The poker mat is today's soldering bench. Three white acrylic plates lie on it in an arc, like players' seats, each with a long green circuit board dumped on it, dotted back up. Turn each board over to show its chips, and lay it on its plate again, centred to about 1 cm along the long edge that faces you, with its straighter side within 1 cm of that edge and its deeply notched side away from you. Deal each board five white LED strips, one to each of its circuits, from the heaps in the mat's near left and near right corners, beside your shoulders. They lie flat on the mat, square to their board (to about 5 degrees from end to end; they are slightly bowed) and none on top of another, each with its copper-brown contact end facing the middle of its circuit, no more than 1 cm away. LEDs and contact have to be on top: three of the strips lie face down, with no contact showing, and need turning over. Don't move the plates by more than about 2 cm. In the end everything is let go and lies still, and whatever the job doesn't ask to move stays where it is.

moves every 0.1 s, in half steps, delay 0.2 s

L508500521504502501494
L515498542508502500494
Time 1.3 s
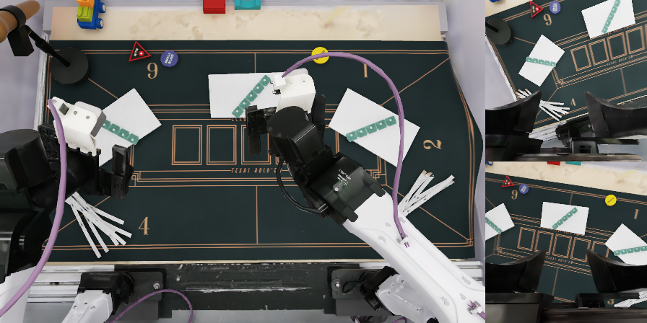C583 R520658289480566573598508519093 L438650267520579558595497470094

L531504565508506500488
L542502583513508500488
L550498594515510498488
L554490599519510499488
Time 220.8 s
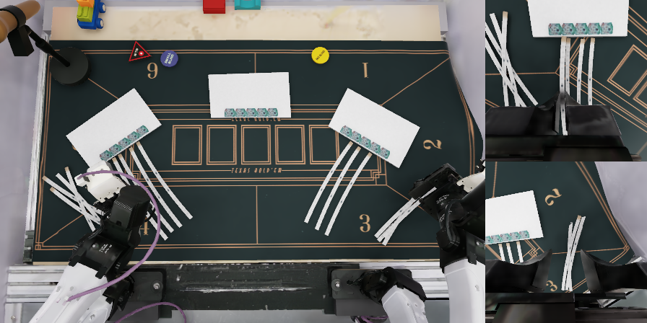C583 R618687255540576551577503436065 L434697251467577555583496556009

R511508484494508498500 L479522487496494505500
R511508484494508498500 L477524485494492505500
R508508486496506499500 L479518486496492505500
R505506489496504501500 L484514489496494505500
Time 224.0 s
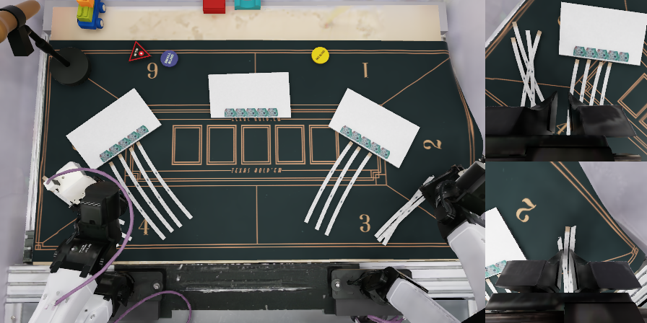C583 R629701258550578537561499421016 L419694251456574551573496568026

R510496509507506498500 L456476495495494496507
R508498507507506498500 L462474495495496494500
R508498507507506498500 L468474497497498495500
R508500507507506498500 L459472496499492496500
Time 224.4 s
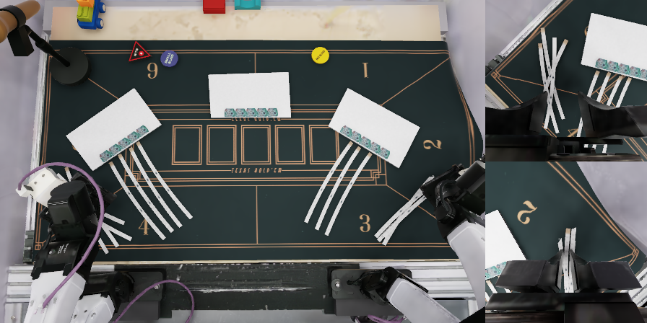C583 R629701259550578538561499421016 L408693247450576542565500576065

R506502502504506499500 L463474498501494496500
R504504499502506499500 L474474503503498497500
R502504499 L486476511
R503504497 L490474514506502495500
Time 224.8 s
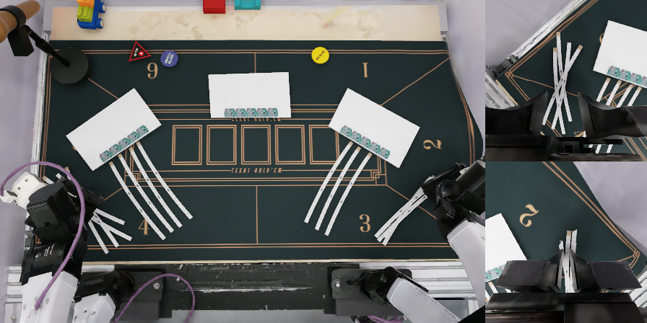C583 R630701260551577539561500421016 L401692244447577535559503581065

R503504497 L491474516507500496500
R501506496 L487474515507498496500
R501506496 L487476515507498498500
R497508495 L487474515507498498500
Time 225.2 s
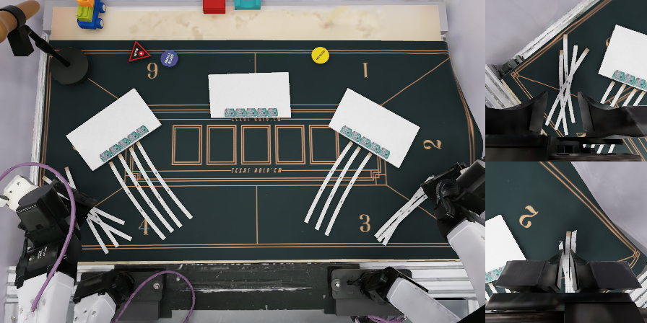C583 R630701260552576539560500420016 L398691242446578533556503583065

R496510493 L487474515507498498500
R496512491497502503500 L492476519507500498500
R495514490 L496478520507502498500
R495514490 L500480521507504498500
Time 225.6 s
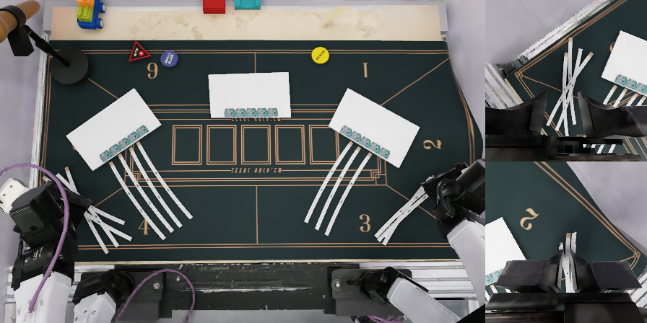C583 R631700261553575539559501419016 L396691241445577531552503585065

R495510490 L500480521507506498500
R495508490 L500480521507506498500
R495508490 L500480521507504498500
R495508490 L501482519507504498500
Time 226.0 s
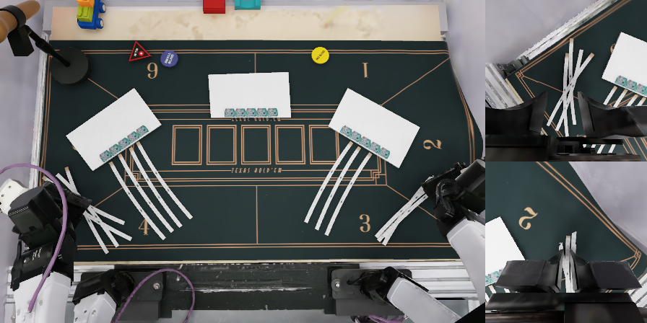C583 R631701260552576539559500419016 L396690241445577531552503585065

R495508490 L502488513
R496506493 L503498505
R496506493
R496506493
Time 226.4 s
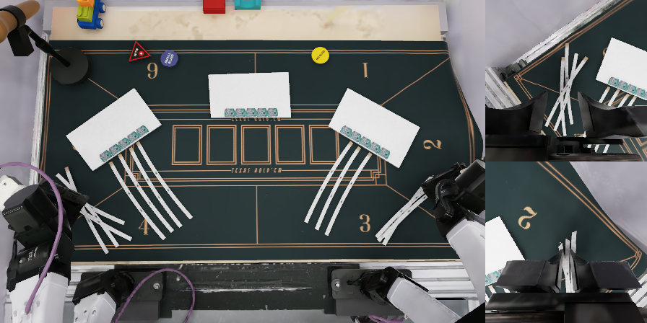C583 R630701260552576538559501419016 L396688244446576535554500584065

R496506493
R496504493
R496504493
R496504493
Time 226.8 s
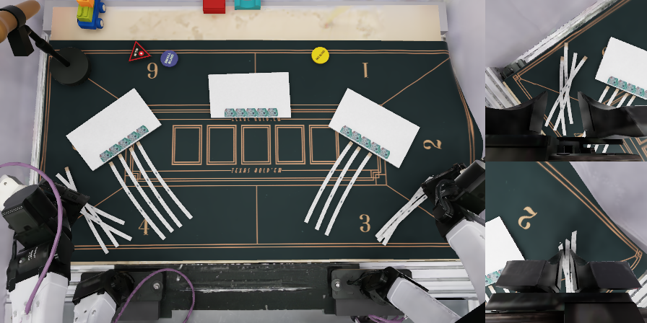C583 R630701260552576539559501419015 L396688244446577535554499584065

R496504493
R498504493
R495504494
R497504495
R497506495 L496500507502502501494
R497506495 L492500514505506504494
R497508495 L484508520509508505488
R497510495495498503500 L478514527515508506488
R497510495 L475530522511508505488
R497510495 L478548512507508504488
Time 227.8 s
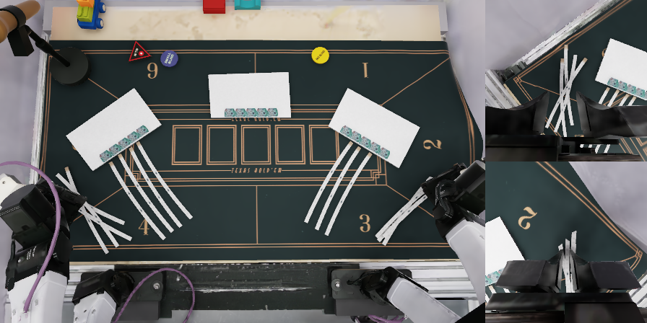C583 R630701260553576539558501419015 L394688245446576537555499584055

R497510495495498503495 L486556504500506500488
R497508495495498503495 L492554500497504497488
R497508495495498503492 L498542499497502497489
R494508498495498503494 L503536497497502497493
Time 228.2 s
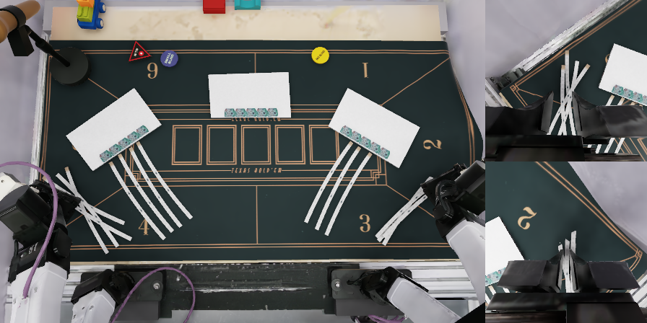C583 R631701260553576538558501419012 L390693246446575538556499583038

R494508500497498503495 L508530494
R494508500497496503495 L509528492
R495504503499498502495 L509528492
R496500505 L509528492
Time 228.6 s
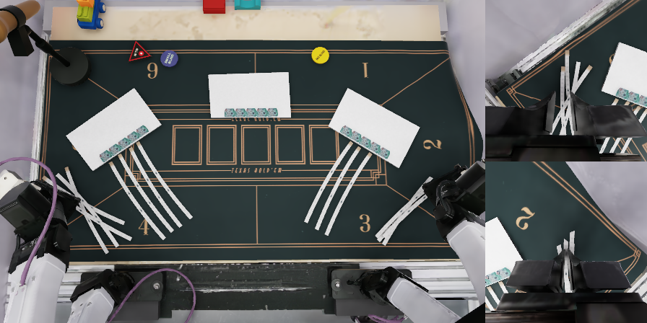C583 R631701260553576538558501418005 L389696247446576536556500583029

R500494508502498501500 L509528490
R501488511502498499500 L512528489
R500476508 L512526489
R500466506502502499504 L512526487
